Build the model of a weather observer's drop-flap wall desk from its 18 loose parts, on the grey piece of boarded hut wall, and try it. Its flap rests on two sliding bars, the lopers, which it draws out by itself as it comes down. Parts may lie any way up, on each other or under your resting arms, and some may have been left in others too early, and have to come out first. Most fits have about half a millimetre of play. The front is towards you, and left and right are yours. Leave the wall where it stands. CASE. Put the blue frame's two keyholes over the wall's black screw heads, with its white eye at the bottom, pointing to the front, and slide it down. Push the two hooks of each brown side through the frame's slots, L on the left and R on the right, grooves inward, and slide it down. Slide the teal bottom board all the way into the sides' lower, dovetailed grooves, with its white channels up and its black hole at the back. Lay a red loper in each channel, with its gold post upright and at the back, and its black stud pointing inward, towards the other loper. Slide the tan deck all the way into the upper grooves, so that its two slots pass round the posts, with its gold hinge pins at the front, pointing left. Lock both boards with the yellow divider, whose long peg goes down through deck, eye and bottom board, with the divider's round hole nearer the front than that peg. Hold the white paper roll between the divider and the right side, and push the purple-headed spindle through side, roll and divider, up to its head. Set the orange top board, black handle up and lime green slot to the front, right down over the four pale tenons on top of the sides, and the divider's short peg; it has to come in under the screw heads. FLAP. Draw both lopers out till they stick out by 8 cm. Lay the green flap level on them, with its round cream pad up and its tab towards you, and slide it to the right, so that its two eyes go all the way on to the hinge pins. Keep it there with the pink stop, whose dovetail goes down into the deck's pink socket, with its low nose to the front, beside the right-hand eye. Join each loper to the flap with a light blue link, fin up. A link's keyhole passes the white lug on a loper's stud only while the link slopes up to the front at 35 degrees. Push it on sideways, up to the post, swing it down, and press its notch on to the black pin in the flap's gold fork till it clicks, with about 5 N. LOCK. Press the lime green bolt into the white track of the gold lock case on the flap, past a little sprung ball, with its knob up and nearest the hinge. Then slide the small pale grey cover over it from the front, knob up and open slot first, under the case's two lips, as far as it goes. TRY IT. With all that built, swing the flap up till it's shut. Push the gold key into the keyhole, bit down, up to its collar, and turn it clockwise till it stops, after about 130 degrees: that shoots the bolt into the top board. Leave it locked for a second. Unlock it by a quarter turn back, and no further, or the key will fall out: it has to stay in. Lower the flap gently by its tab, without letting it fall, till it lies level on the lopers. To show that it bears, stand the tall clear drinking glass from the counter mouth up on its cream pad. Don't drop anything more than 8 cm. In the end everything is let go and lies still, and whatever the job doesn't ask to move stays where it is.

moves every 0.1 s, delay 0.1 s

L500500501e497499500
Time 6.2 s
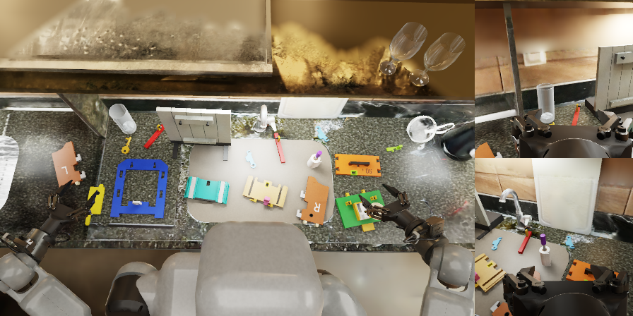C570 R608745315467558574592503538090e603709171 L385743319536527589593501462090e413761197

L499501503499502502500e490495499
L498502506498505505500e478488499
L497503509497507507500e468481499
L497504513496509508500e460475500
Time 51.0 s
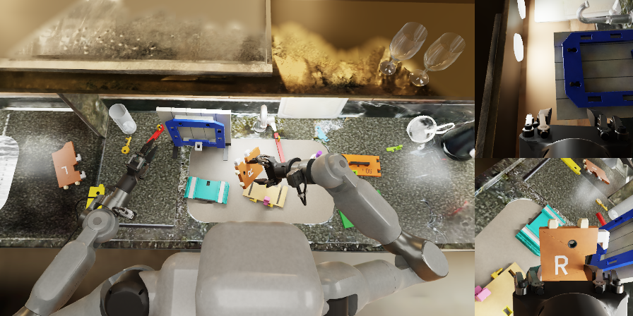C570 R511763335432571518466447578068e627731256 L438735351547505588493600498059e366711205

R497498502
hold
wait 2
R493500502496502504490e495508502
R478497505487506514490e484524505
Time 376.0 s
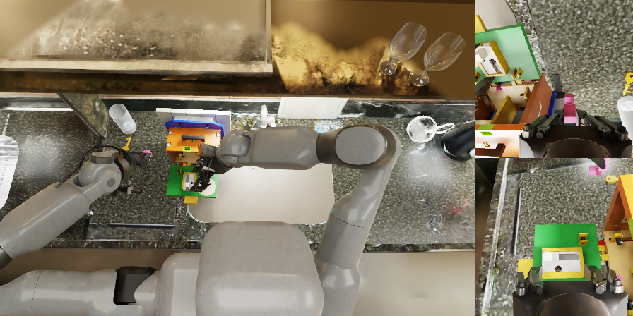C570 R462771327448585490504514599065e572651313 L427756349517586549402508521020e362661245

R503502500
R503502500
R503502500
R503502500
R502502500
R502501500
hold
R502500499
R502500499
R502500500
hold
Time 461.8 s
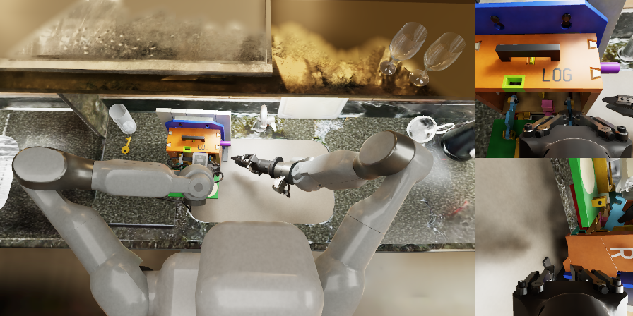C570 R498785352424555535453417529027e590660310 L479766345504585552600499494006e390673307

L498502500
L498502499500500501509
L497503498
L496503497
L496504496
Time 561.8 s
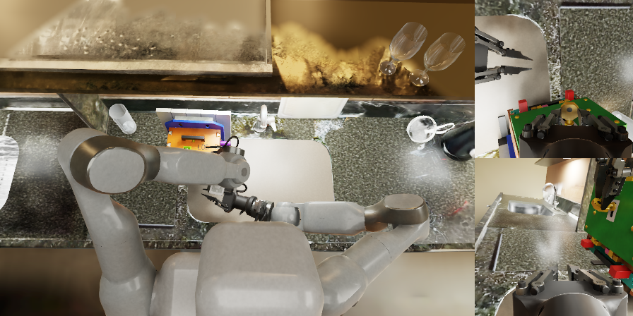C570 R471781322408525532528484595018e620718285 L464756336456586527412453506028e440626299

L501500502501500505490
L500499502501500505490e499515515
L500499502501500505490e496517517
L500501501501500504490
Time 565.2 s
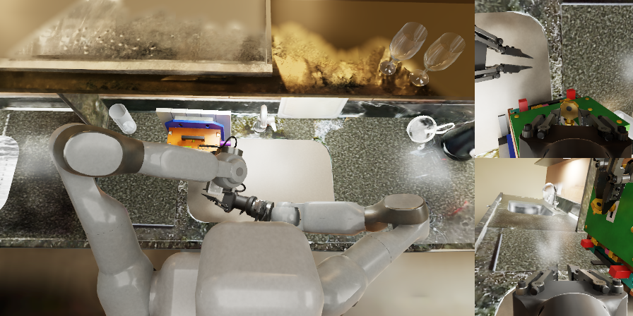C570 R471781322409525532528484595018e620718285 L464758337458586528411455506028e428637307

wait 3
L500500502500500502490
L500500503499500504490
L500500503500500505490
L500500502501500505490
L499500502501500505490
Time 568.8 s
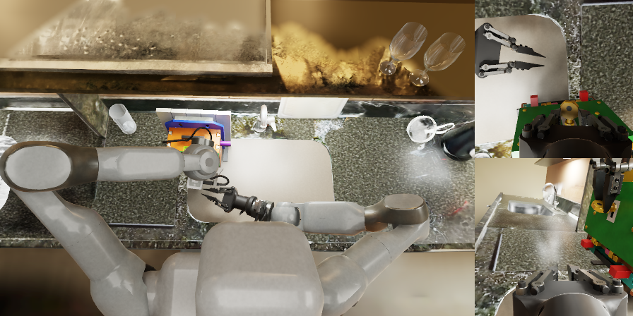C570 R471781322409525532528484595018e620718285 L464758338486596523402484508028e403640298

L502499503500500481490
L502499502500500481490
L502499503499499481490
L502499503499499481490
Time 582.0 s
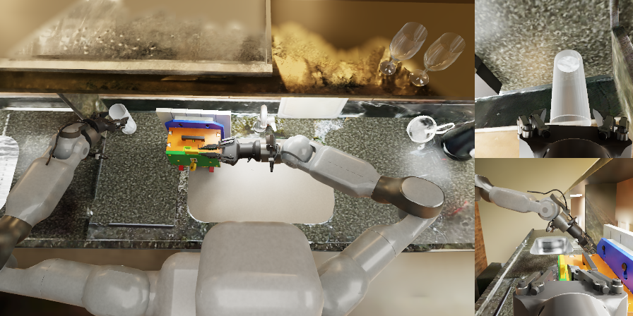C570 R470740345401513503504502600018e619702292 L392770393520571568404500529077e358694257

R497501500
R497501500
R496501501
R495501500
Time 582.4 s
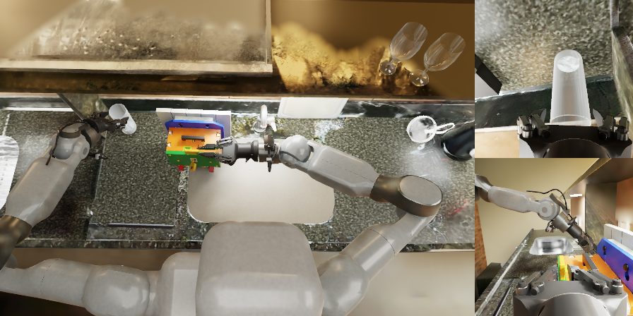C570 R469740345401513503504502600018e619702293 L392770393520571568404500529077e358694257

R495502501
R495502501
R495501501
R496501500
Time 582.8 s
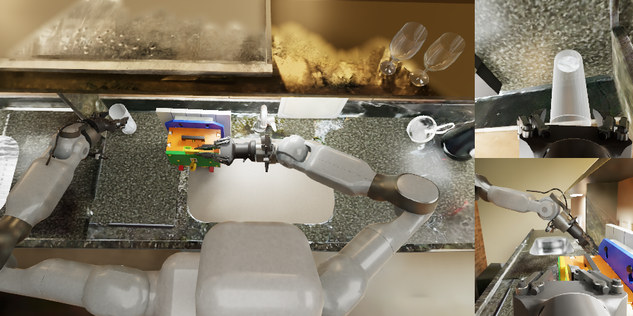C570 R467740345401513503504503600018e617703294 L392770393520571568404500529077e358694257

R497501500
R499501500500500500492
R500501500500500500492
R500501501500500500495
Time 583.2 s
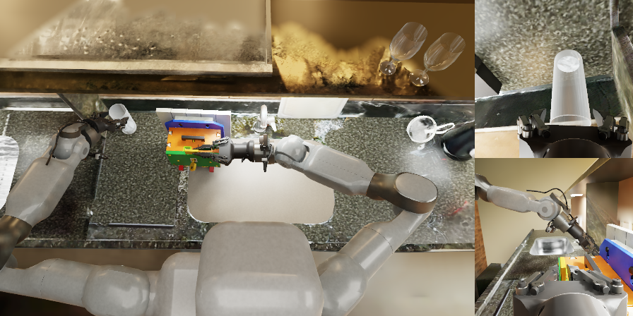C570 R466741345401513503504503600014e617703295 L392770393520571568404500529077e358694257

hold
hold
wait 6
R500500498502500500500
R500500496503500500500
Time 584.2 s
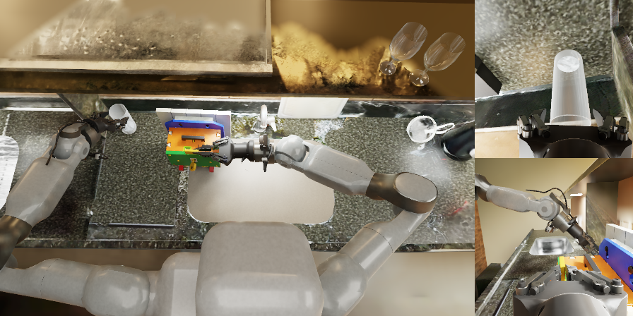C570 R466741345401513503504502600011e617703295 L392770393520571568404500529077e358694257

R500501495503501499500
R501501495504501499500
R501501494504500500500
R501501495503500500500
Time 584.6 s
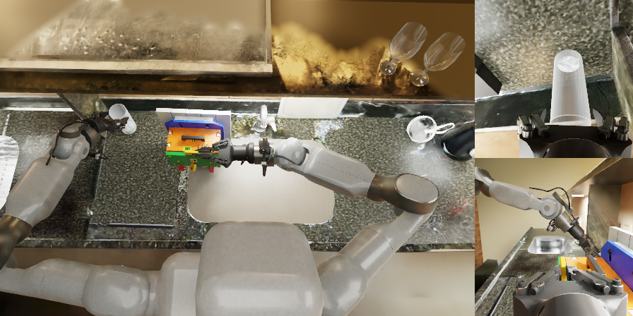C570 R466741344401513505504496600011e617703294 L392770393520571568404500529077e358694257

R500502494503500499500
R500502494503500499500
R501501496
hold
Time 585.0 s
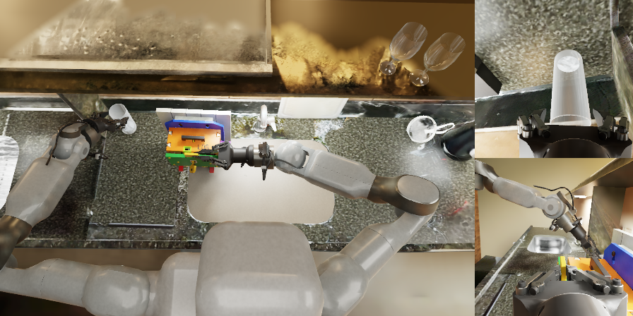C570 R466741342401513505504491600011e618703293 L392770393520571568404500529077e358694257

hold
hold
R500501494505501500500
R500502488510501499500
R499502486508500499500
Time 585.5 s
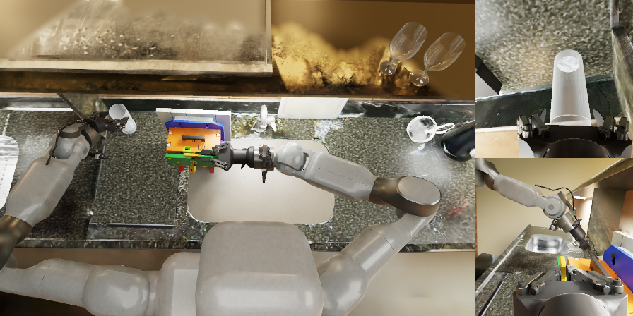C570 R466741341401513507505485599011e619703293 L392770393520571568404500529077e358694257

R500503487508499500500
R500503487510500500500
R500504488508500499500
R499504487508500499500
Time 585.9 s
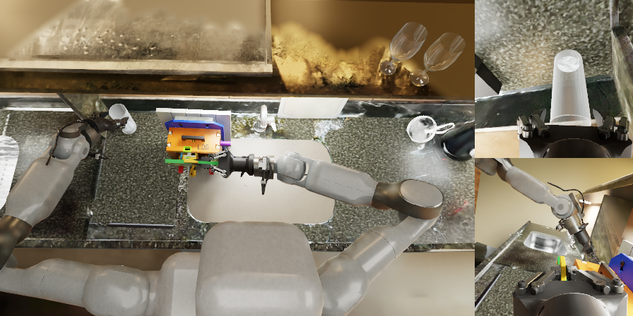C570 R466742336401513508504472596011e620703290 L392770393520571568404500529077e358694257

R499505487510500500500
R499505487507499500500
R500506488507500499500
R500506488510501499500
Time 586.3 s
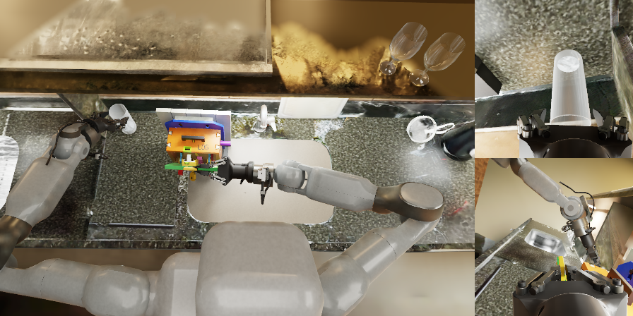C570 R465744331401512510504459591011e621704289 L392770393520571568404500529077e358694257

R500506488508500500500
R500507489508500500500
R499507489510500499500
R499507489507500499500
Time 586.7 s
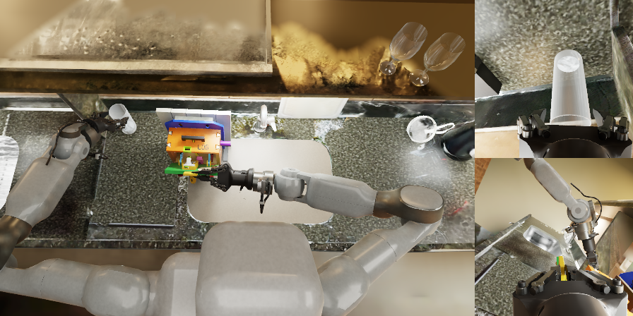C570 R465746327401511512504446584011e622706287 L392770393520571568404500529077e358694257

R500507490508500499500
R500509490510500499500
R500509491508500500500
R500509491508500500500
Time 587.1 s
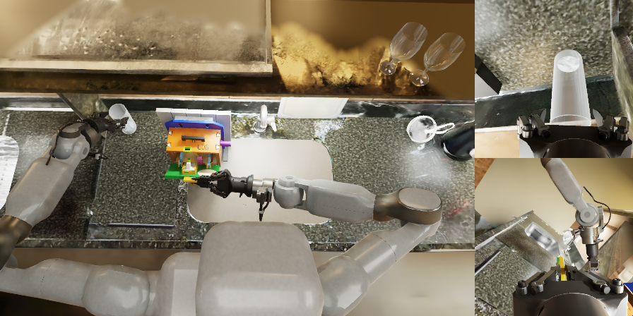C570 R465748322401511513503434575011e622708287 L392770393520571568404500529077e358694257

R500510490510501499500
R499509492507501499500
R499510492507500499500
R499511492510500499500
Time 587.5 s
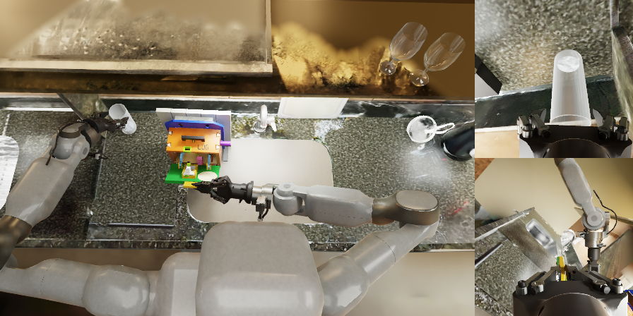C570 R465752319402510515502425566011e622710286 L392770393520571568404500529077e358694257

R499510492508500500500
R499511493508500500500
R500513493510500499500
R500512494508500499500
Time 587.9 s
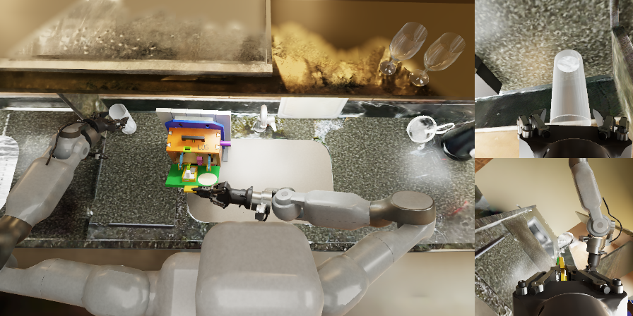C570 R464756315401508515502416554011e622713286 L392770393520571568404500529077e358694257

R499511495508501499500
R499512495510501499500
R499512495508500500500
R499513496508500500500
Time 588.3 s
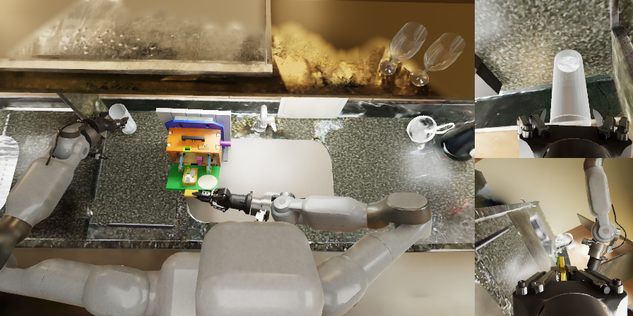C570 R464760313402506517501409542011e621716286 L392770393520571568404500529077e358694257

R499513496509500499500
R500512496508500499500
R500511497507500499500
R499511498507500499500
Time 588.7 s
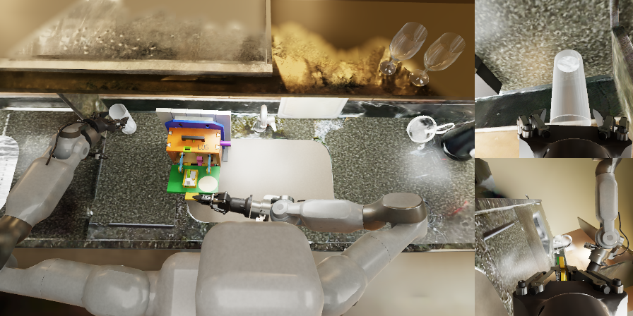C570 R464764311402505517500405530011e619718286 L392770393520571568404500529077e358694257

R499510498507500500500
R500509499506500500500
R500509499505500499500
R499508500505501499500
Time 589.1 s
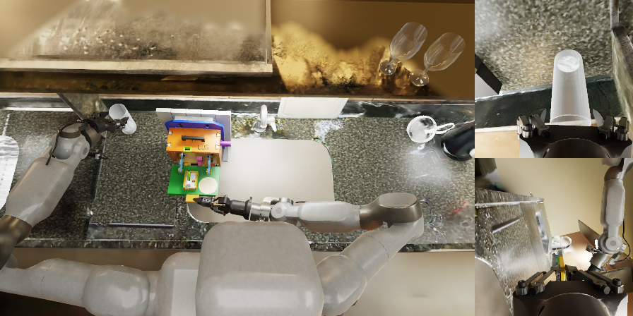C570 R464768310402504517500402520011e618721287 L392770393520571568404500529077e358694257

R499507500505501500500
R500506499504500500500
R500506499504500500500
R499505500504500500500
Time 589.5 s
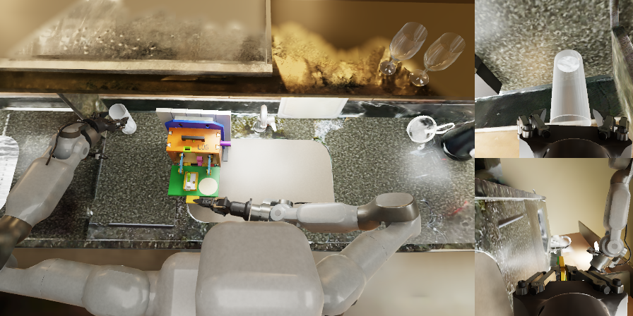C570 R464770310402503518500401513011e617722287 L392770393520571568404500529077e358694257

R499505500
R500504500503500500500
R500505500504500500500
R500506500504500499500
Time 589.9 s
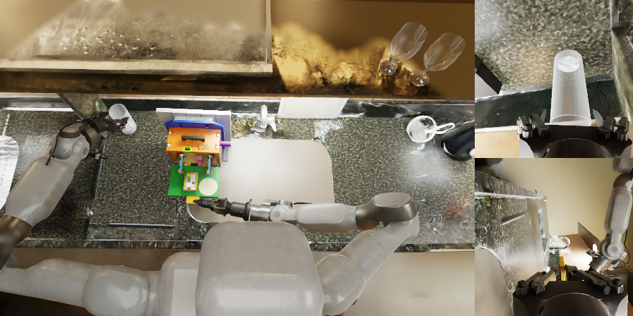C570 R464772310402502518500400509011e616723288 L392770393520571568404500529077e358694257

R500506500503500499500
R500506500503500500500
R499506500504500500500
R499506500504501500500
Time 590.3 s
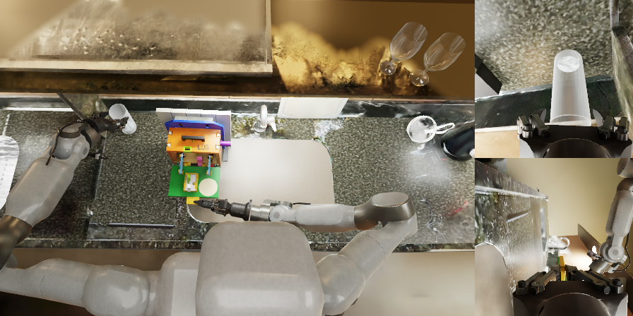C570 R464774310402502518499400503011e616724288 L392770393520571568404500529077e358694257

R500505500503501500500
R500504500
hold
hold
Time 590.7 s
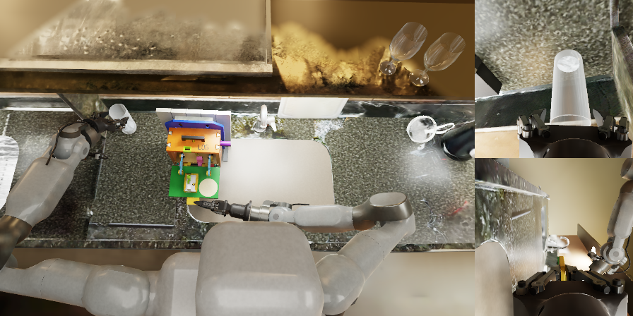C570 R464775310402501519499400500011e615725288 L392770393520571568404500529077e358694257

hold
R500500501500499500508
R501500501499498500508
R507500500499499500505
R513500499
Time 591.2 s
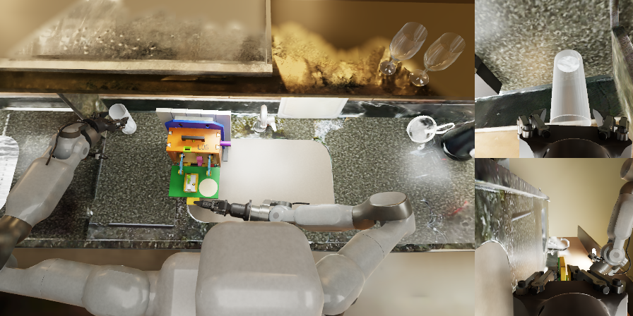C570 R464775310402501517499400500017e615725288 L392770393520571568404500529077e358694257

R516501498
R516500497
R515499497
R512499498
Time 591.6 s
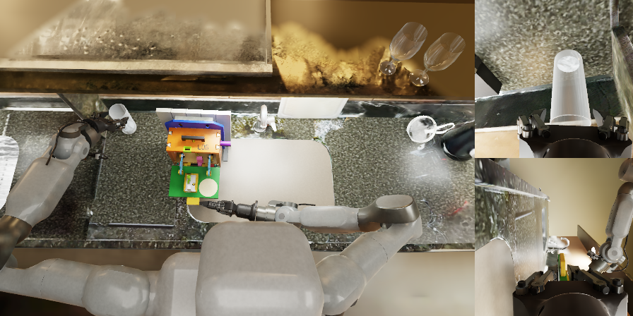C570 R470776309402501518499400501018e618722285 L392770393520571568404500529077e358694257

R514486498
R517474496
R520468497
R521468497
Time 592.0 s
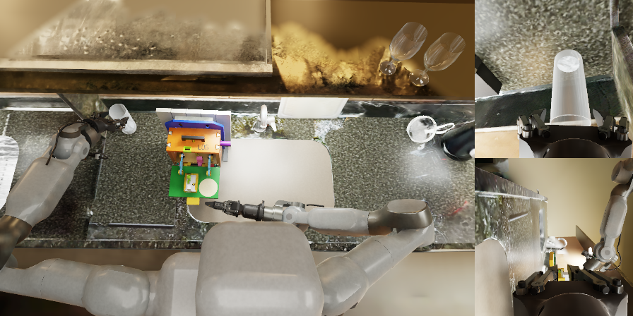C570 R476769308402501517499400501018e623717281 L392770393520571568404500529077e358694257

R513480499
R506493501
hold
hold
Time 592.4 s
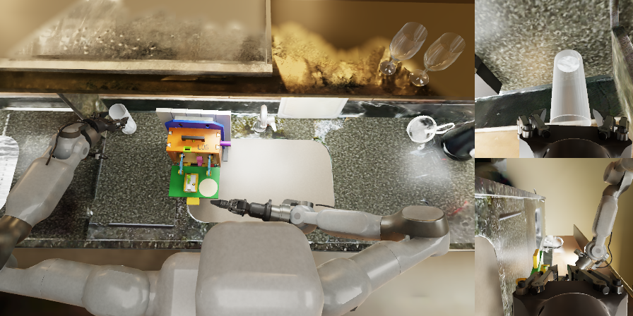C570 R480763307402501518499400500018e628711275 L392770393520571568404500529077e358694257

hold
L499500500
L499499500
hold
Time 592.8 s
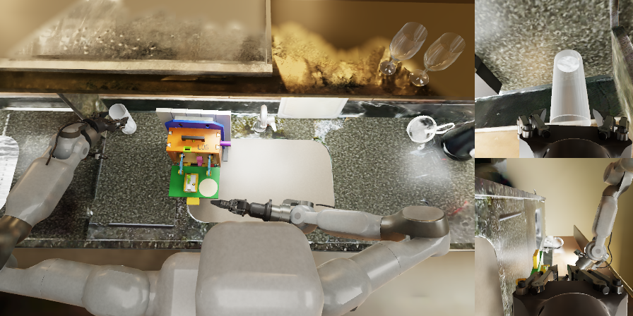C570 R480763307402501518499400501018e628711275 L392770393520571568404500529077e358694257

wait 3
L501510502
L502520504
L501529503
L500530503
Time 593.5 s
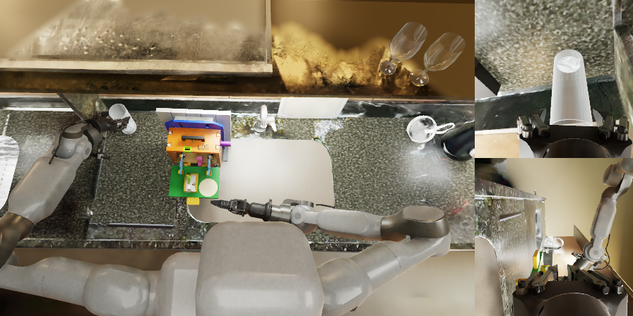C570 R480763307402501517499400501018e628711275 L393774395520570568404500529077e358695259

L500522502
L500514500
L499510500
L499510500
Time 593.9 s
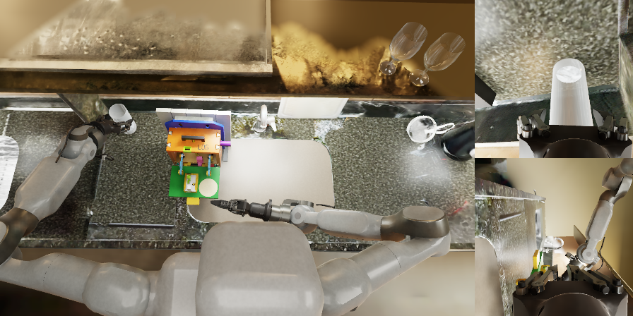C570 R480763307402501517499400501018e628711275 L393780396520570568404500529077e359696263

L500511500
L500510500
L500508499
L500505499
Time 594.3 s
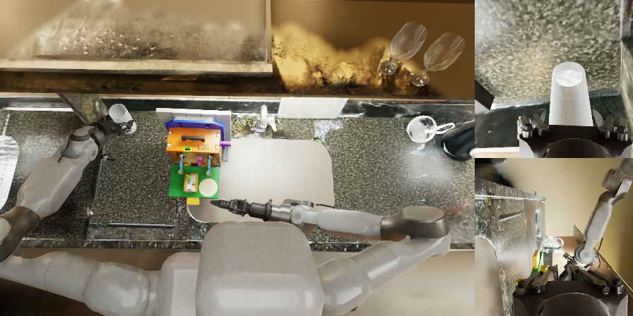C570 R480763307402501517499400501018e628711275 L393783396520570568404500529077e359696264

L500503499500499500472
L500503499500499500473
L501503498499500500482
L501503498499500500489
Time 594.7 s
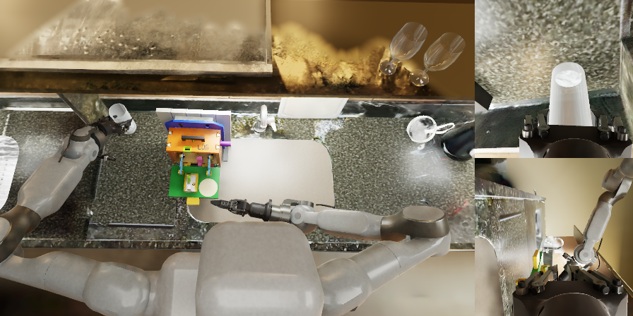C570 R480763307402501517499400501018e628711275 L393783397520570568404500528061e360696264

L501503498499500500489
L500503498499500500489
L500500498
L500497498
L501490499
L501483500
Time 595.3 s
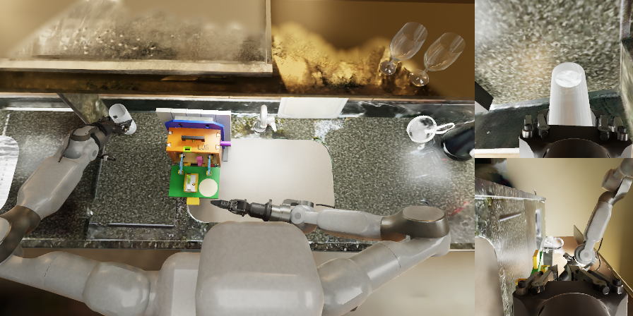C570 R480763307402501517499400501018e628711275 L393783396519571567404500528061e359696264

L500464502
L500445505
L501456508504500499490
L503479507504500499490
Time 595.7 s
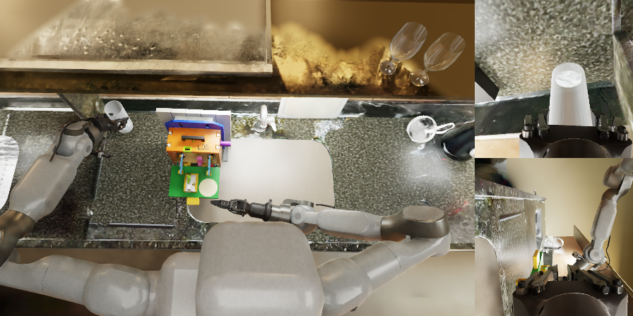C570 R480763307402501517499400501018e628711275 L393772395519572566404500528061e358695260

L501494503
L500495503
L499495503
L499495503
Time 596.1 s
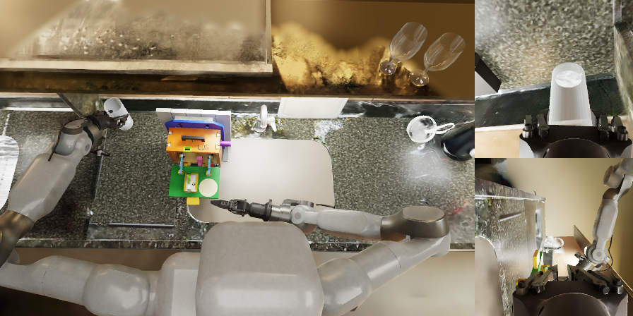C570 R480763307402501517499400501018e628711275 L394770395520572567404500528061e358694260

L499495502
L500496502
L500496502
L500497502
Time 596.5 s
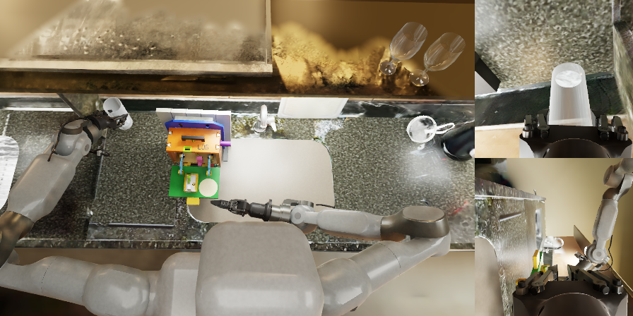C570 R480763307402501517499400501018e628711275 L393770396519571568404500528061e358694259

L501498501
hold
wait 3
L510489486503507502490
L520478472506514504490
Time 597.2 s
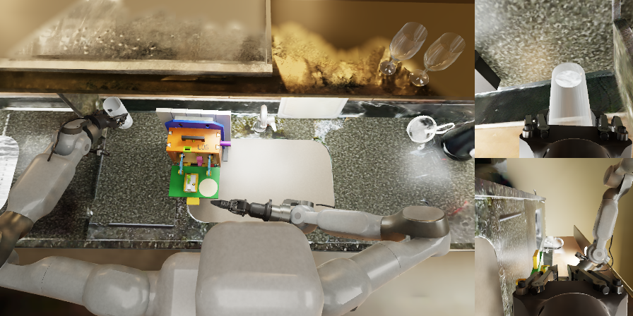C570 R480763307402501517499400501018e628711275 L394768395520570568405499530061e358694258

L526471464506515504490
L529469463505515503490
L529468463504515501490
L527469462503514500490
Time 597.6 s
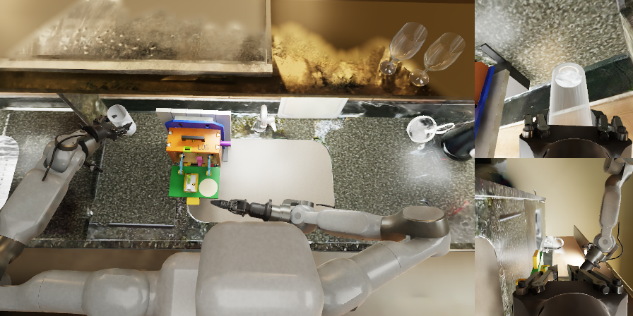C570 R480763307402501517499400501018e628711275 L404757381532566568413491549061e357694244

L526469462502513500490
L527469462501513499490
L528470463501512498490
L527472463500512497490
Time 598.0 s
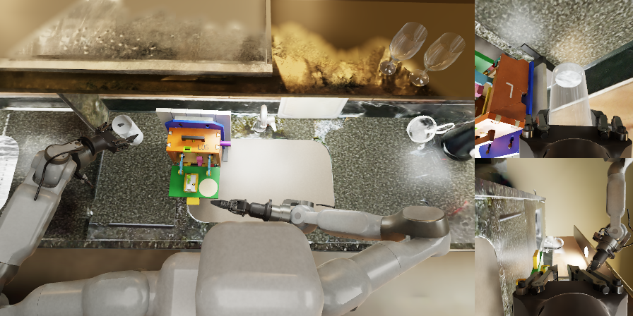C570 R480763307402501517499400501018e628711275 L415744365545564562424491565061e357696231

L525478467499510497490
L521482473499508498490
L521485474499508498490
L512491486500504499490
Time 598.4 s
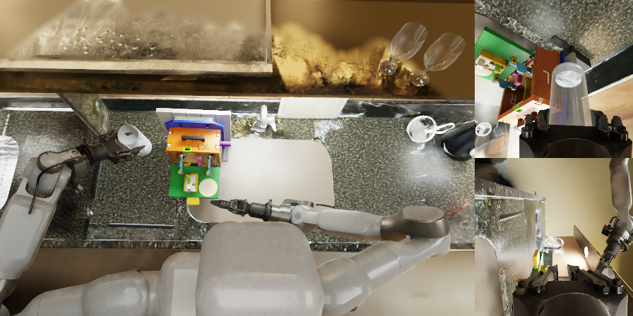C570 R480763307402501517499400501018e628711275 L426735352557563554434495575061e358697225

L512494485499504499490
L519492478498507498490
L525489474498508498490
L526492476498508498490
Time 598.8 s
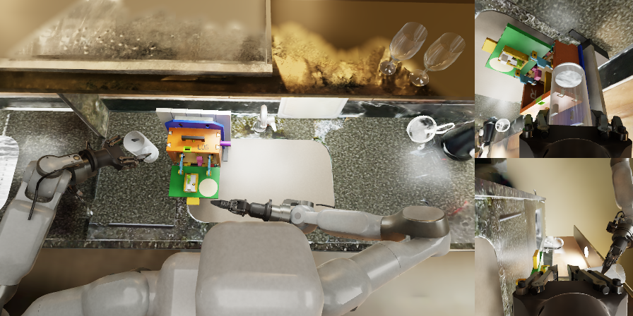C570 R480763307402501517499400501018e628711275 L433731345562562548441497581061e359698222

L528495476498508498490e500494498
L528497476498508498490e500493499
L530503477498508499490
L531508480498508500490
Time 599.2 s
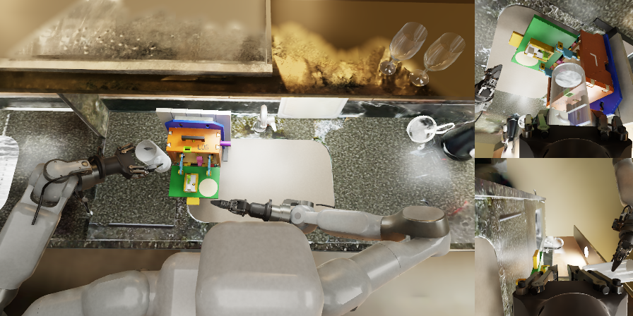C570 R480763307402501517499400501018e628711275 L444728336569561540450500587061e359697222

L533509480498508500490
L533514482497508501490
L532518485498508502490
L531519486498508502490
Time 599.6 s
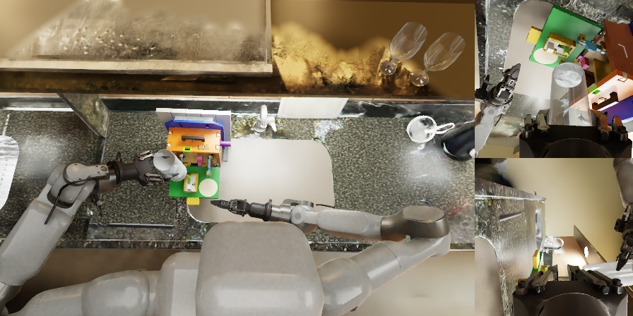C570 R480763307402501517499400501018e628711275 L457731329572562531460500592061e358696227

L530522488498507503490
L530524490498507504490
L528525491498506504490
L517517494498504503490
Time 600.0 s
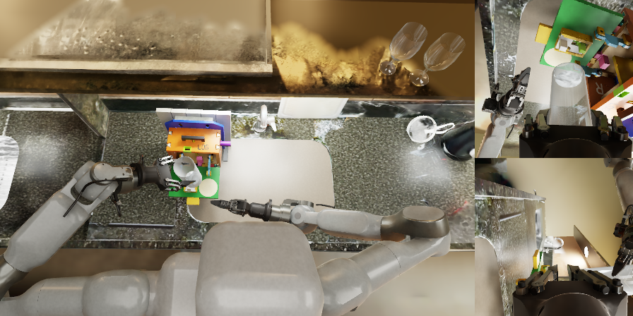C570 R480763307402501517499400501018e628711275 L470739326572566524469499595061e356695238

L513516495498503503490
L514517497498503503490
L514518495498503503490
L511515497499502503490
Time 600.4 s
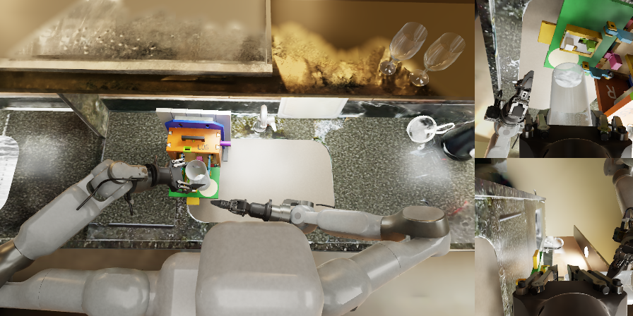C570 R480763307402501517499400501018e628711275 L476745325570569520474499596061e357694248

L509513497499502502490
L508511496498502502490
L506510497
L504508498499501501490
